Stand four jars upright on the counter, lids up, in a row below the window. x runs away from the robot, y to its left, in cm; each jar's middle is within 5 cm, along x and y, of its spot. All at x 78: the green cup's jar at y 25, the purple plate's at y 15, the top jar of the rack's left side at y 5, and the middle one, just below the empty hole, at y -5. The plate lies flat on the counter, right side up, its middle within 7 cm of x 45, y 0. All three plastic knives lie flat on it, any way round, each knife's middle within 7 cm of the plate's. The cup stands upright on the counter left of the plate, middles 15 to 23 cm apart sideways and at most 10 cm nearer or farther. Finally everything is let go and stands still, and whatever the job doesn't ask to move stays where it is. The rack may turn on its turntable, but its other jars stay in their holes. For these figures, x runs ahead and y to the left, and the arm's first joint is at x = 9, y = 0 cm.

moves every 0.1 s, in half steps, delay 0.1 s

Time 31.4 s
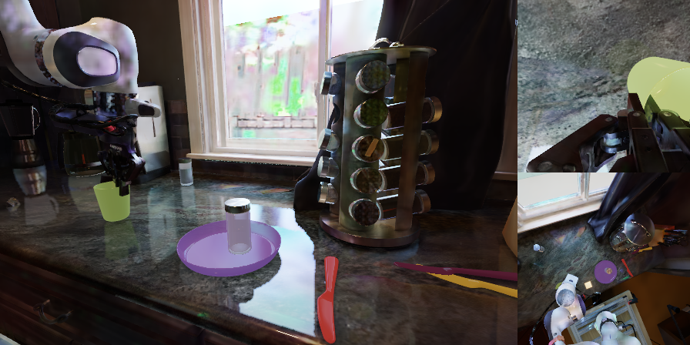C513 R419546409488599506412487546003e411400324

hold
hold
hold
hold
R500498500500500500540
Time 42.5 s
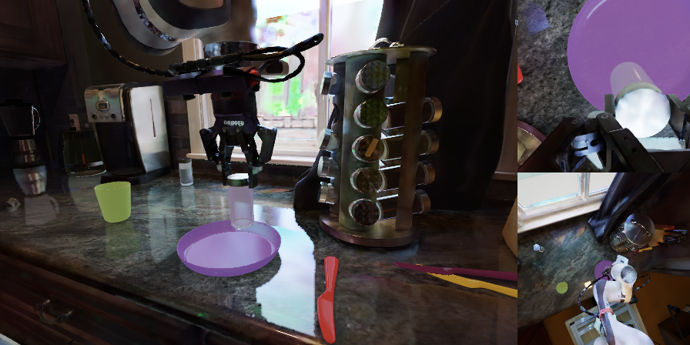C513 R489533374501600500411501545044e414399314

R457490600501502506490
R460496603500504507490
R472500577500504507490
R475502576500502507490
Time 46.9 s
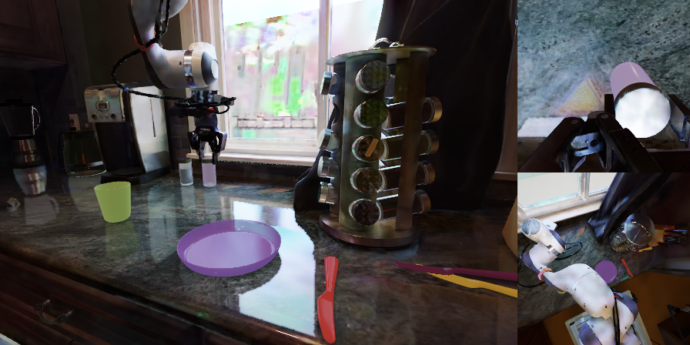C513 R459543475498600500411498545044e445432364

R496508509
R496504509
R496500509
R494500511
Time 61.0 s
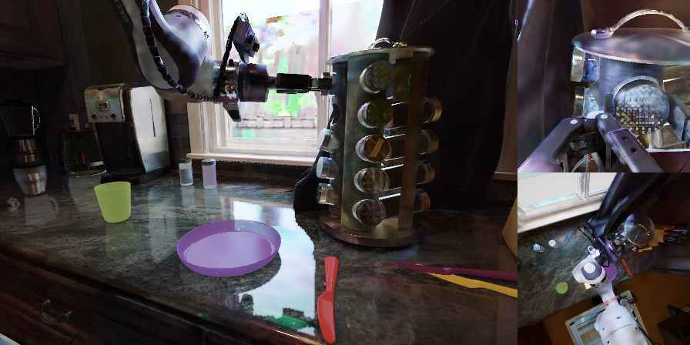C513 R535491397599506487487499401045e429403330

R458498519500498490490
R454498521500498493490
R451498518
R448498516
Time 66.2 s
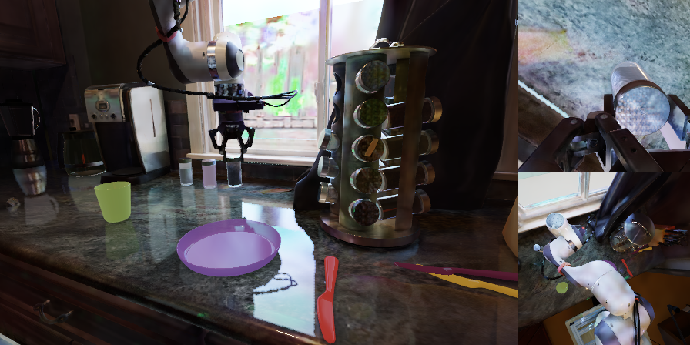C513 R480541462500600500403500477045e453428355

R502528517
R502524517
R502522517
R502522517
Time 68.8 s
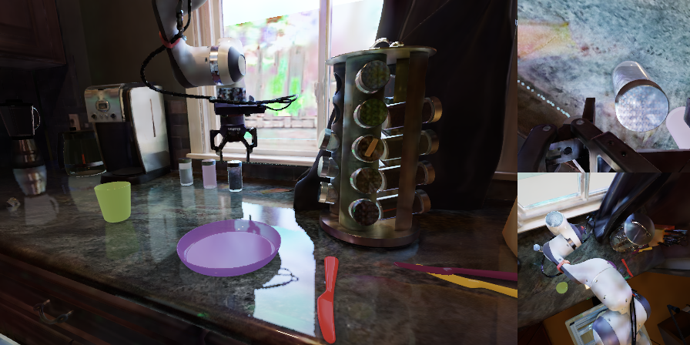C513 R481542465500600499402500478074e454430357

R504430478495492496500
R508438466489486492500
R520456450479476484500
R529470439475468476500
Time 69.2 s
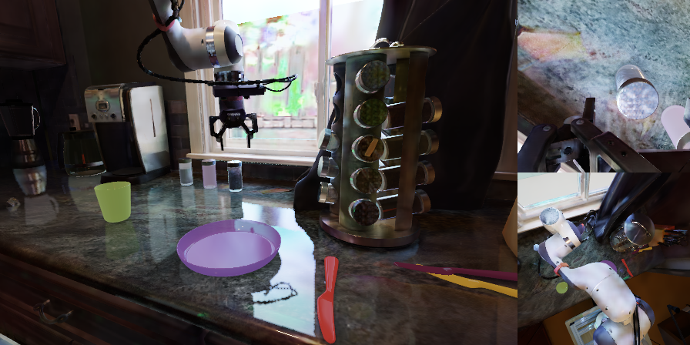C513 R483531461505600495403504475074e450426354

R535480434473464472500
R536486429472462471500
R539486424470462470500
R541486423470462470500
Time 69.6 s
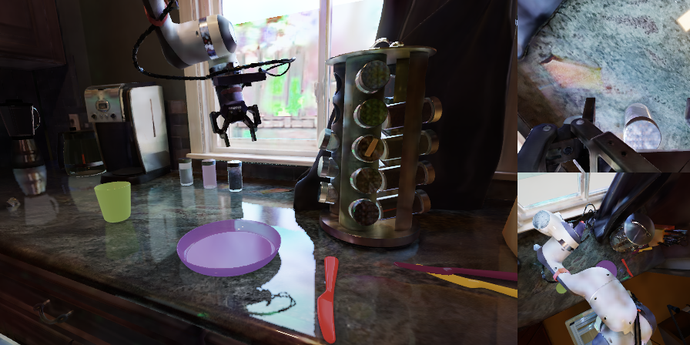C513 R489527452521596483410513459074e447422353

R539484422470462470500
R537484420470462470500
R537482420468462469500
R536482419468462469500
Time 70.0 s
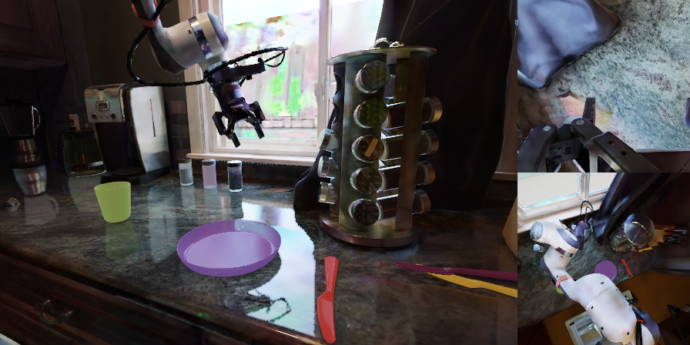C513 R496524442541588474421520442074e443418351

R535484421467460470500
R533484420469460472500
R533484420469460472500
R533484420467462470500
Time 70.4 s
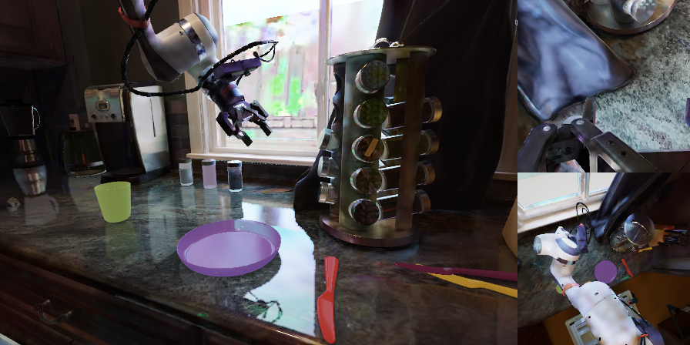C513 R503521431560574470436522426074e439414347

R531484423466460472500
R528486423466460472500
R528486423468462473500
R528486423468462473500
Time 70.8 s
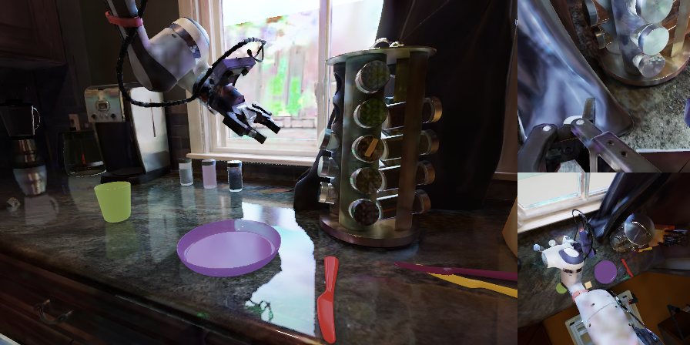C513 R510518420577557472454518413074e436411343

R524488428469464474500
R518492436471468478500
R511496446478472483500
R501500466484480491500
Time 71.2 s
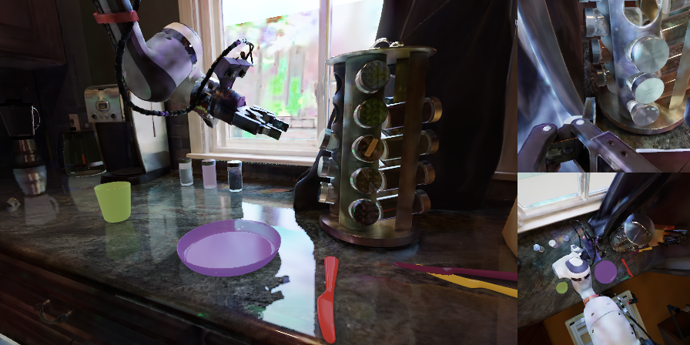C513 R516515411588542477469511405074e433408339

R499502472488484493500
R500504477489486494500
R501506478489486494500
R501508478491488496500
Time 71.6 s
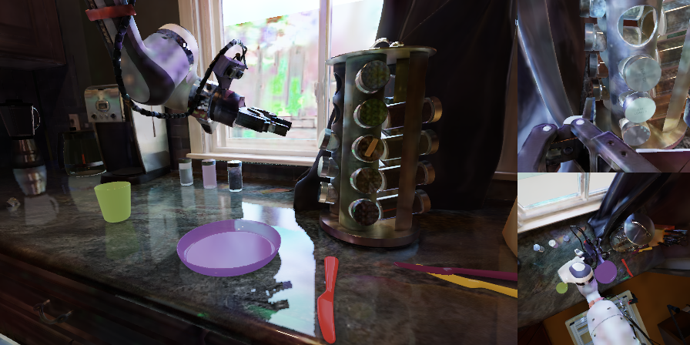C513 R518513406592534482479505402074e431406336

R498510479491488496500
R500508480492488497500
R500510480492490497500
R499510482494492498500
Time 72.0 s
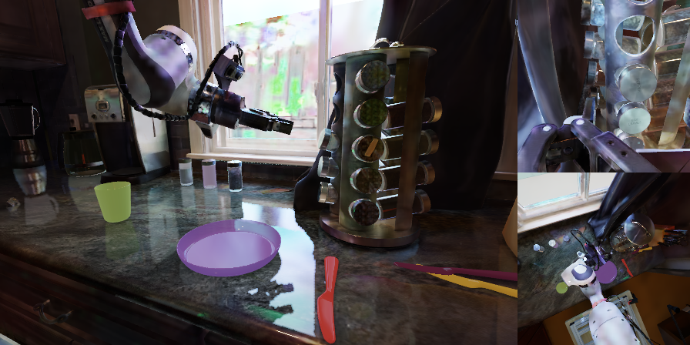C513 R519512403595529485484502401074e430405335

R495512486496494499500
R494514491
R494516495
R492516497
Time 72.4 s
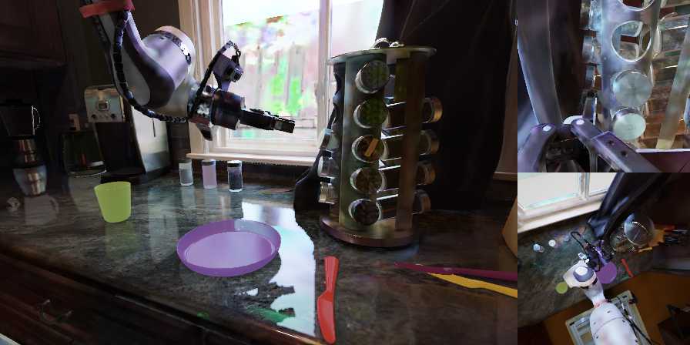C513 R520511401595526486486500401074e430405334

R492516497
R492516497
R494514498
R496512499
R498508503
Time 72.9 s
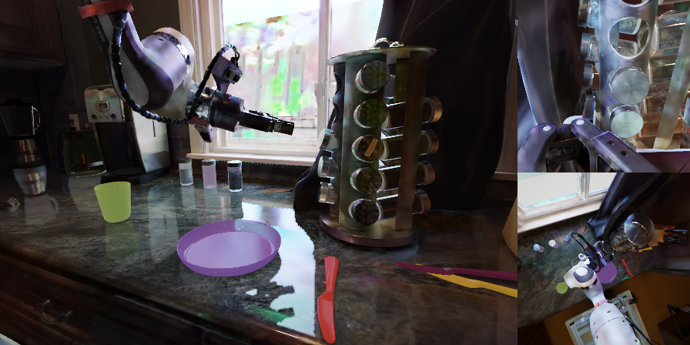C513 R519512401596526487486499401074e430405334

R498506503
R499504504
hold
hold
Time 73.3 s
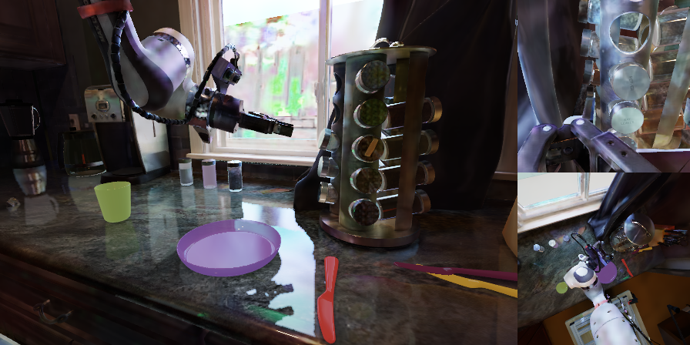C513 R519513401595527487487499401074e430405334

hold
hold
R514504498500498500500
R525508496500494500500
R536512492500492500500
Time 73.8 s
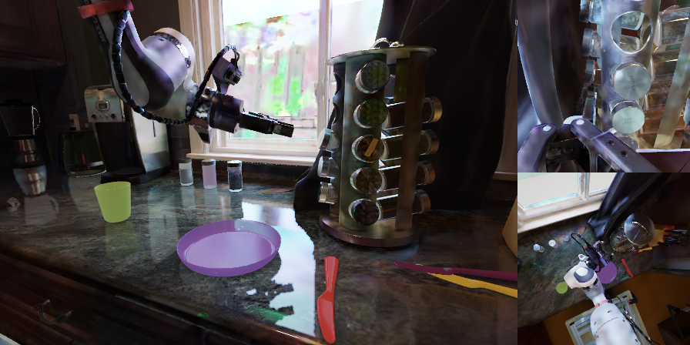C513 R519513401595528488488499401074e430405334

R542516487500492500500
R544520485500494500500
R542522487500494500500
R540524490
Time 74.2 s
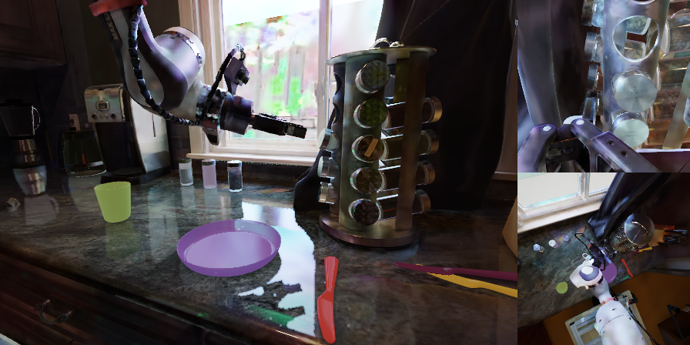C513 R526514400596527493493500400074e432405333

R538524493
R532522497500498503500
R529520502
R529518504
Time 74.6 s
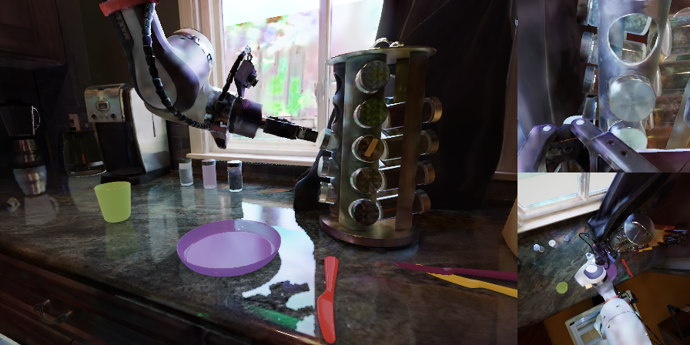C513 R530516398596527495495500400074e434406333

R530516507
R528516509
R528518509
R530518507
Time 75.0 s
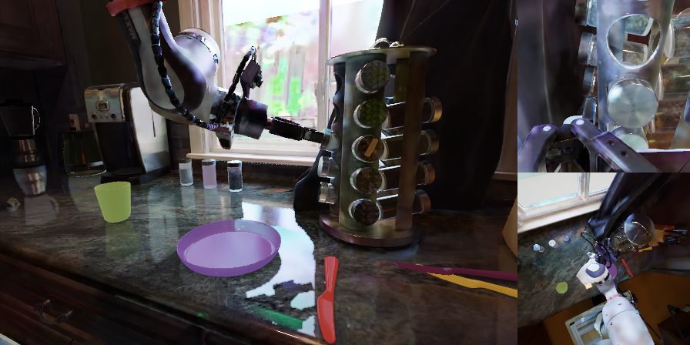C513 R532516397596528495495500400074e435406333

R525518506
R521516508
R517514508
R514512508
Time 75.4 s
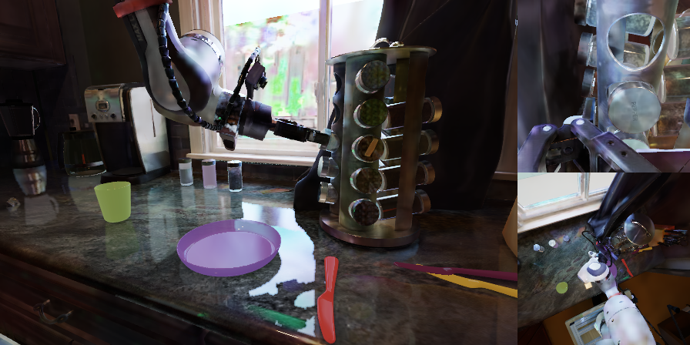C513 R534517397596528495495500400074e436407333

R512512507
R512512507
R510512507
R507508508
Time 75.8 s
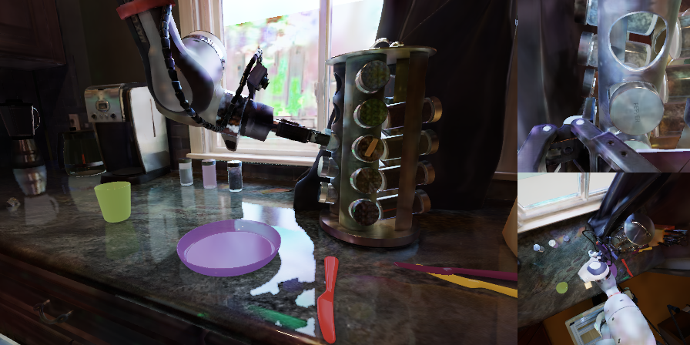C513 R535518398596528495495500400074e437407334

R502504507
R499500504
R496498502
R496496499
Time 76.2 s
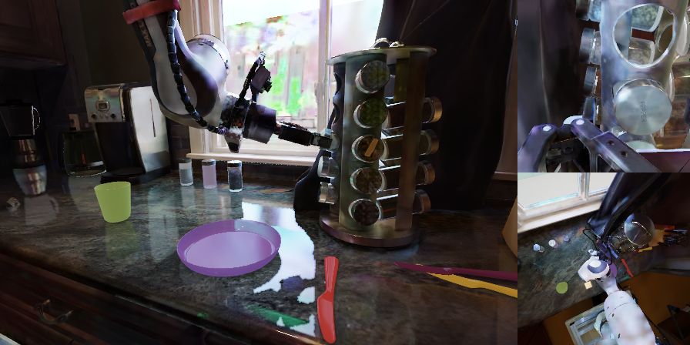C513 R536519398596529495495500400074e438408335

R496496499
R497496498
R498496496
R498496496
R498496496
R498496496
R498496496
R498496496498500499460
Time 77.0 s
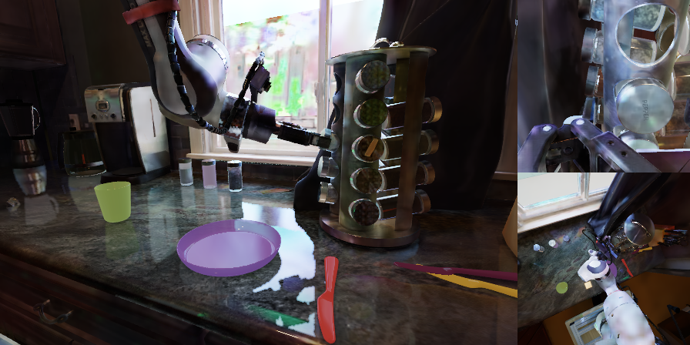C513 R536519399596528495495500400074e438408335

R498496496498500499460
R498496496498500499460
R498496496498500499460
R498496496498500499460
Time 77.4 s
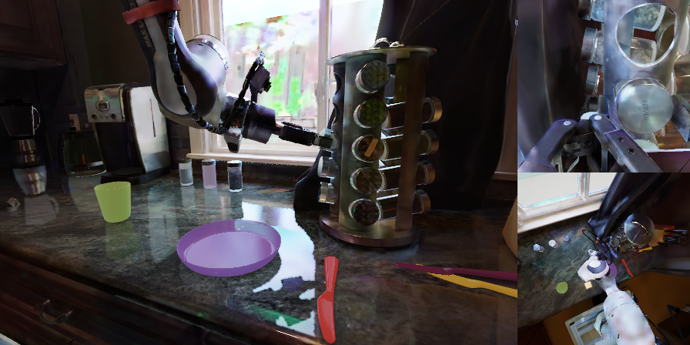C513 R536519399596528495495500400049e438408335

R498496496498500499460
R500496497498500499460
R500496497500500500460
hold
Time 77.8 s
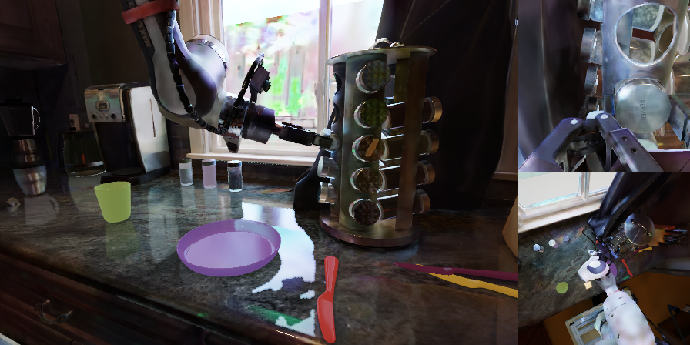C513 R536519399596528495495500400045e438408335

hold
hold
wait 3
R502498501499500482490
R502498501498500466490
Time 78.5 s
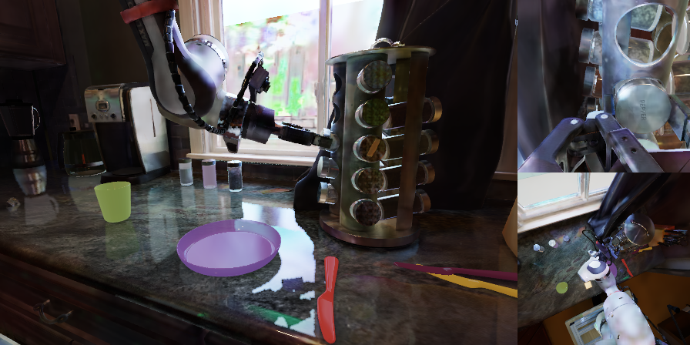C513 R536519398596528495495499400045e438408336

R500498503499502452490
R500500507501500446490
R489500514501500458490
R478500519502500474490
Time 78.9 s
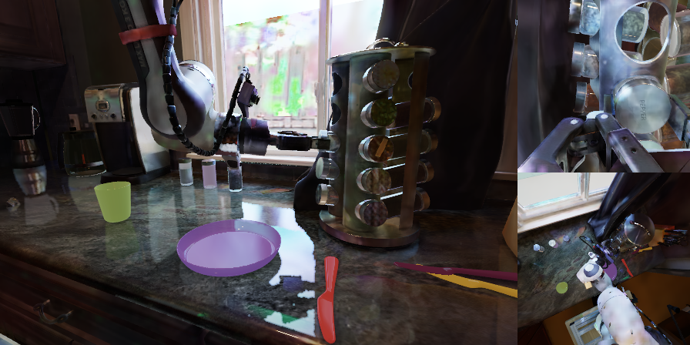C513 R534519396599508494494498400045e441411341

R468500519502498487490
R461498518502498494490
R455500514
R450500510
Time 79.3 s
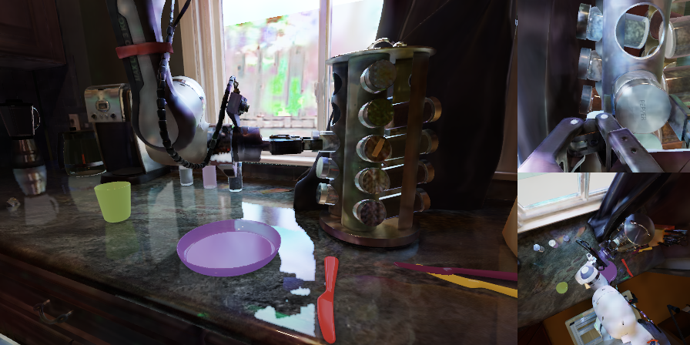C513 R531519398600501495495498400045e441414345

R447500508
R445500504
R446502502
R444502501
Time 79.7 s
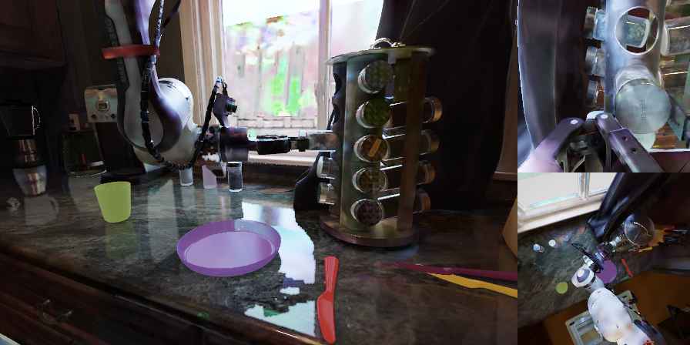C513 R524519399600500496496498400045e439414346

R446502499
R446504499
R443504499
R438506499
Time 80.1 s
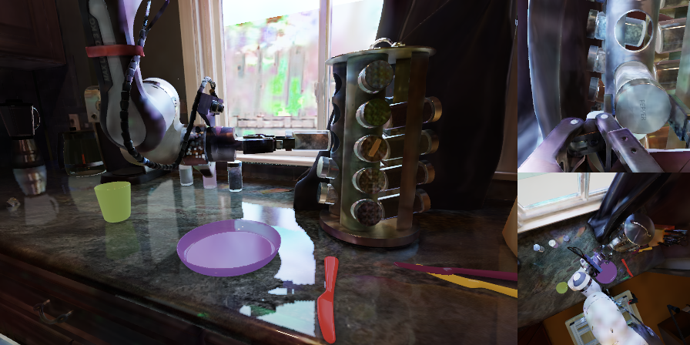C513 R517518400600500496496498400045e437413346

R425508503
R413508509
R425510516514512508490
R443512522524522515490
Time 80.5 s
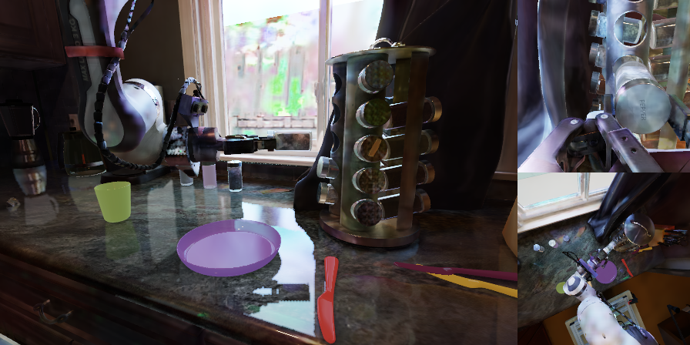C513 R507518401600500496496499400045e434412347

R470514530532532521490
R487516540534536525490
R497524548538538529490
R500532553539538532490
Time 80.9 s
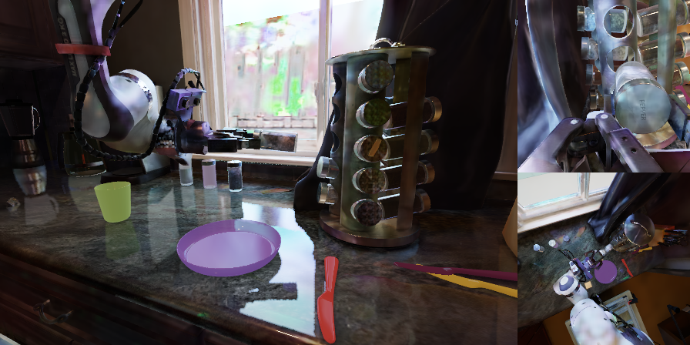C513 R501517404598509483482512402045e431412348

R500538553539538532490
R501542556539538532490
R501548556539540532490
R501552558540540533490
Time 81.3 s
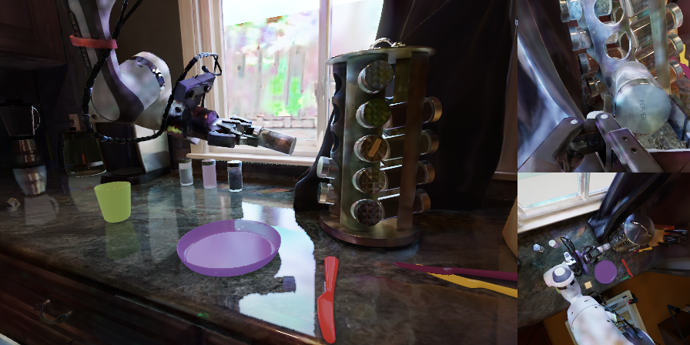C513 R502517410592525470464526411045e432412348

R500554560539540534490
R501554561539540534490
R500552563538540533490
R500550563539540532490
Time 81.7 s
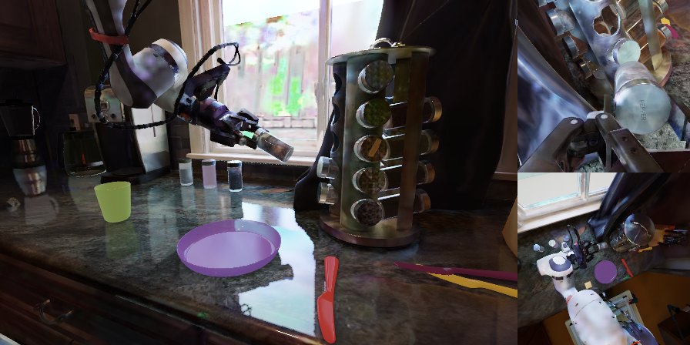C513 R502519416581544461445536425045e435414349

R499550564540540533490
R498550566540540533490
R498548566539540534490
R498548566539538534490
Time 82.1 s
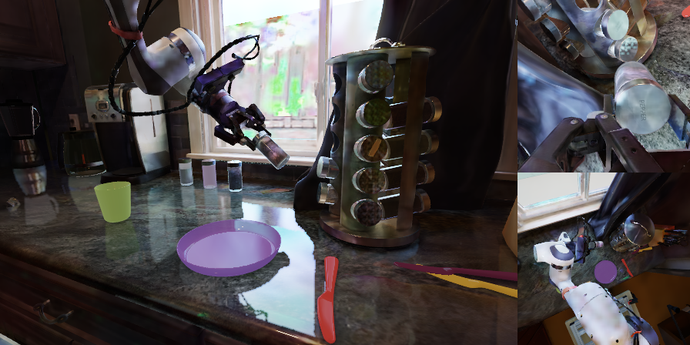C513 R502521422567561458428540444045e439416350

R497548568540538533490
R497546568540540533490
R497544568540540533490
R498542569539540534490
